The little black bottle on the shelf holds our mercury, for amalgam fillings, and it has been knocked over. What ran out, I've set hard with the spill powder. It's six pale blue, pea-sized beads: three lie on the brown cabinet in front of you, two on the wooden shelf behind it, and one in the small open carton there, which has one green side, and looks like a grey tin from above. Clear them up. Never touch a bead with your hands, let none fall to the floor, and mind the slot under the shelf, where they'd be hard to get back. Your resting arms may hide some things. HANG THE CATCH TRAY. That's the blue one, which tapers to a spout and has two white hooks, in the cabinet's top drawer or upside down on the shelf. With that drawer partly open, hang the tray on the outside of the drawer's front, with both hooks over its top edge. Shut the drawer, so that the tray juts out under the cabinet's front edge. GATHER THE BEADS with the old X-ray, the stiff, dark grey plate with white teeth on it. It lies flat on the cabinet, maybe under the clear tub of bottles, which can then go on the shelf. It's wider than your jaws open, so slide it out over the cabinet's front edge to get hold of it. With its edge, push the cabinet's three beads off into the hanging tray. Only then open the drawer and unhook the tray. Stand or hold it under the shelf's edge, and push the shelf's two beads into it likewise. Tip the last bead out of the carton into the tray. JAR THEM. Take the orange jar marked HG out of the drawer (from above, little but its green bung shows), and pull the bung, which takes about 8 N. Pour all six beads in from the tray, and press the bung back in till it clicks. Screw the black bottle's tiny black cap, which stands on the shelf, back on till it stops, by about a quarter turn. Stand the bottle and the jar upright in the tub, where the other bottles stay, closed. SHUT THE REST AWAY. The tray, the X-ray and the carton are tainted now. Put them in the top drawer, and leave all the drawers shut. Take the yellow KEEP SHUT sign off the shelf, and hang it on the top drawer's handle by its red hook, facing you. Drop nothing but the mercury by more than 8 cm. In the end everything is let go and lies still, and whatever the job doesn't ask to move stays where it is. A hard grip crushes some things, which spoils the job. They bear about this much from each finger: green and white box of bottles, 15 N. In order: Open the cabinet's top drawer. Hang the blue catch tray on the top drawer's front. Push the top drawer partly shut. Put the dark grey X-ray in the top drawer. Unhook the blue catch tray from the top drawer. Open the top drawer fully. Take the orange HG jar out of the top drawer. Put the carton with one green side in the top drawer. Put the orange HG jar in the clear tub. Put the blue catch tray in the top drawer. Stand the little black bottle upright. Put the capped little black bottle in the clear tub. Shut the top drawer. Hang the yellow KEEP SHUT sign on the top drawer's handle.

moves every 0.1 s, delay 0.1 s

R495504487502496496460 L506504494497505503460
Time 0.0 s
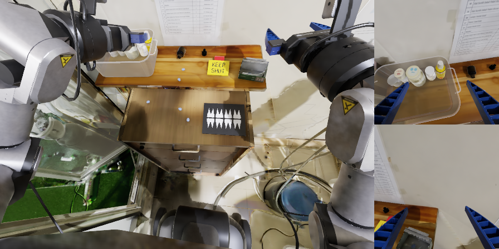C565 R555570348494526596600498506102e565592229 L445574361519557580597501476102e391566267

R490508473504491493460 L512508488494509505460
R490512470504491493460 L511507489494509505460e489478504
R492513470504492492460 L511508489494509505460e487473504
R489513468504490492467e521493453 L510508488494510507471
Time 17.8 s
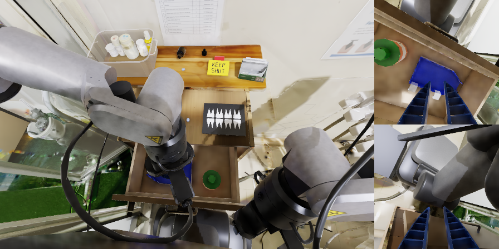C565 R517625229474587458413460472024e596532256 L474620265492596474409482462023e419526291

L519503515500517492500
L519504515500517492500
L517517512501515493500
L514529508501513494500
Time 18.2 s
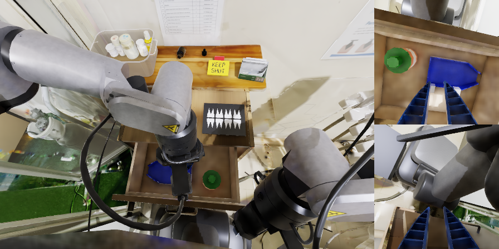C565 R517625228473587458413460472024e596532256 L481622269495596474401492488023e423530292

Re502504497 L508528504500510496500
Re502504497 L506528503500507497500
L505530503501505498500
L503528501500504498500
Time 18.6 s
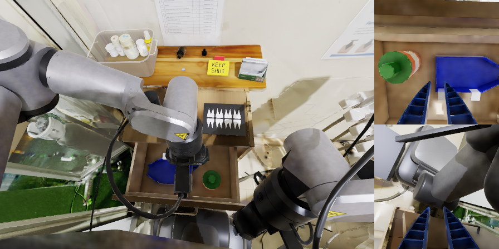C565 R517625228473587458413459472024e596533255 L484633270497597474400498501023e426537292

L503522502500504498500
L503513503
L502511502
L502511502
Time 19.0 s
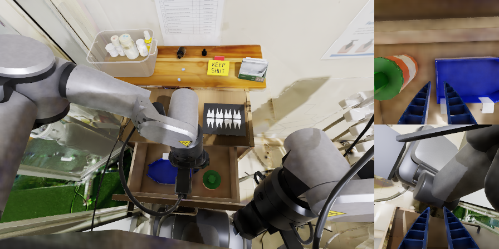C565 R517625228473587458413460472024e596533255 L485642269498596474400499507023e428543292

L501511501
L502508502
L502507502
L502507502
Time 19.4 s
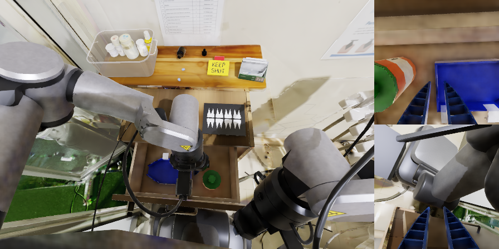C565 R517625228473587458413460472024e596533255 L484646268498596474400499507023e429546292

L502507502
L502507503e499509498
L502504504e498508498
L502501504
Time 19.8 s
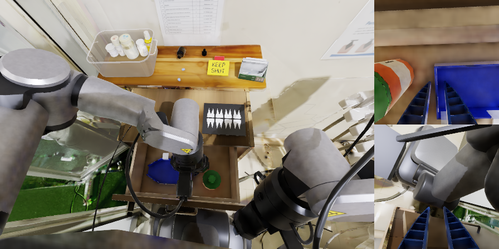C565 R517625228473587458413460472024e596533255 L484649267497596474400499507023e429548291

L503499505
L502499505
L502499505
L502499505
L502499504
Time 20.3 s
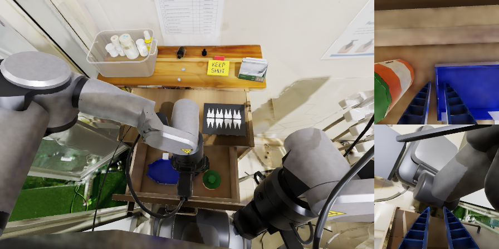C565 R517625228473587458413460472024e596533255 L485650267498596474400499507023e429549291

L501499503
hold
hold
hold
L500500500500501500477
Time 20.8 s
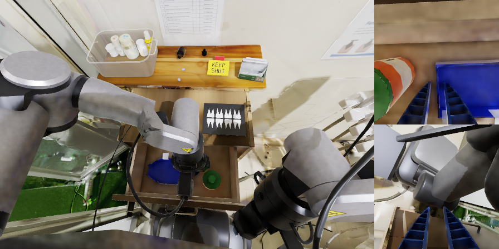C565 R517625228473587458413460472024e596533255 L485649268498597474400500506023e429549291

L500500500500501500477
L500500500500500500490
hold
hold
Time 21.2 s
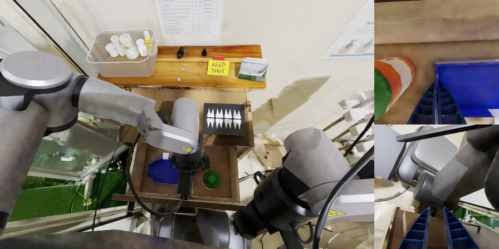C565 R517625228473587458413460472024e596533255 L485649268498597474400500507003e428548291

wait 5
L500485498
L500470496
L501467497
L500467497
L500465497
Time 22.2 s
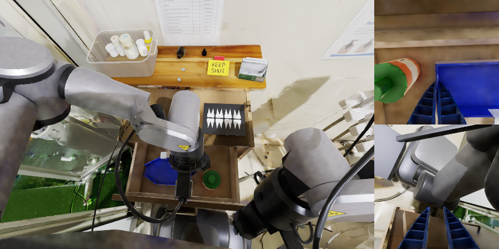C565 R517625228473587458413460472024e596533255 L485639267498597474400499507003e427542292

L501467498
R500500505 L501467497
R500500510501501500500 L500464496
R500500512 L500466497
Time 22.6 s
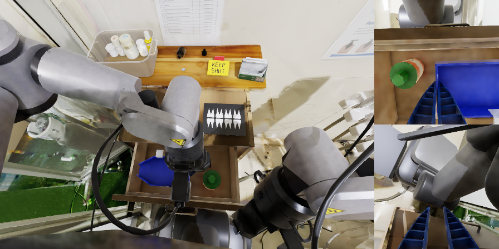C565 R517626229473587458413460472024e596533255 L485625265498597474400499507003e425534292

R501500515502502499500 L500473488
R501500521503502499500 L499476477
R500500520503502500500 L499484480
R500500527504504499500 L499493493
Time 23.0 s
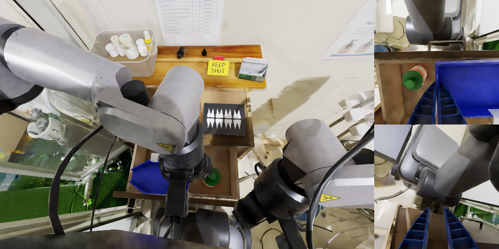C565 R518626234474588460412461473024e596532255 L485615259498597474400500507003e424528292

R500500534505506497500
R500500534506505498500 Le502490499
R499500535506505498500 Le502489499
R500500536506506497500
